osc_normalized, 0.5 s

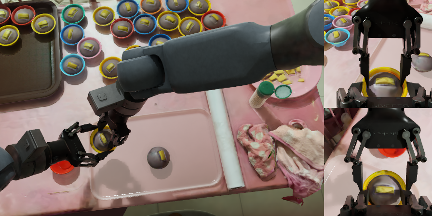R 353 170 86, -17 39 -90, 92 40 0, 51. L 352 172 84, 30 -68 -67, -91 -40 0, 74. Camera 121 47 915, 34 -4 -94, -11 -99 0

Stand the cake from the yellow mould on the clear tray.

[-0.005, -0.005, 0.117, 0.000, 0.000, 0.000, 0.07, 0.000, -0.005, 0.003, -0.005, -0.001, 0.000, -0.38]
